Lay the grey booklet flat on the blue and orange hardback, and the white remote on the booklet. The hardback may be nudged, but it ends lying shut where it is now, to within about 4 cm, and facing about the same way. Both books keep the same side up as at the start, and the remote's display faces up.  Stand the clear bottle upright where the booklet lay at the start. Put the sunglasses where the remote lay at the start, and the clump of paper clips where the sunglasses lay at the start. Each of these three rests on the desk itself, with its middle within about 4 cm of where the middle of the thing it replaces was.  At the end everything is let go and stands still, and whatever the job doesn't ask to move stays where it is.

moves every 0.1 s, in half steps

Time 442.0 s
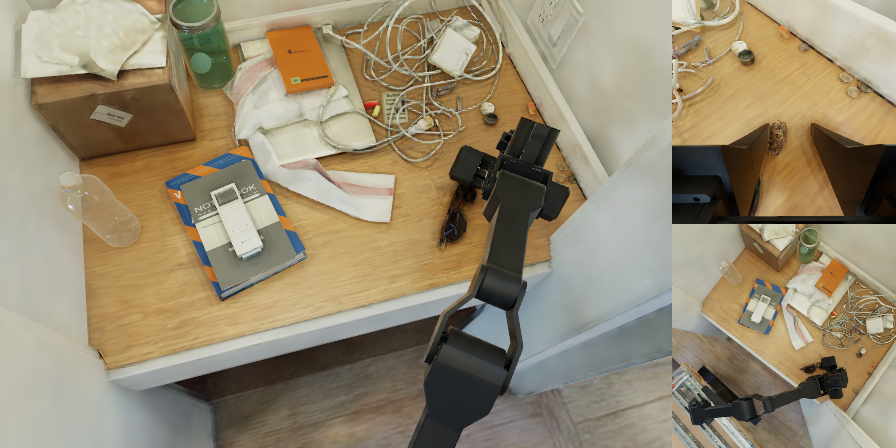C565 R578693363529577557589500454048

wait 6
R496474495
R494448489
R468432466498498501500
R448424447496494501500
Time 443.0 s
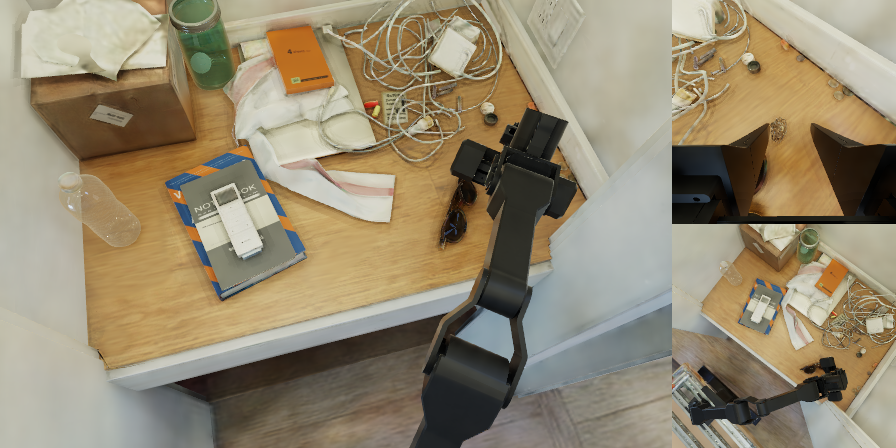C565 R576685359529577557589500454048

R420450428492490503509
R405470419492488503509
R405492419491488505510
R410498426491488505500
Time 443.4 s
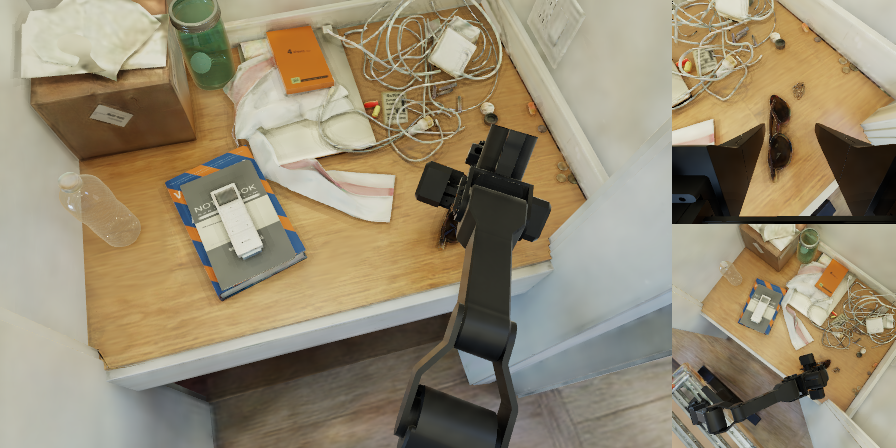C565 R556677343522581554592500462060

R447520463494492502500
R482540497
R499530508
R500512503
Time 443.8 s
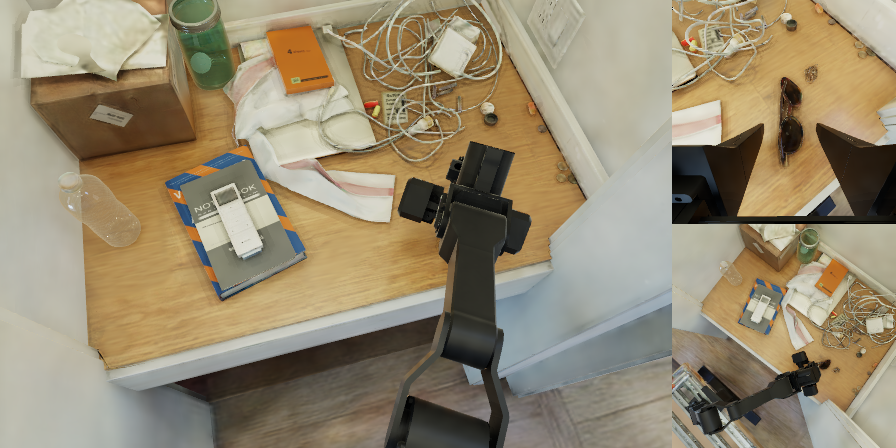C565 R552682340520582553593500464061

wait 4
R501502502
R501506504
R502506506
R502508503
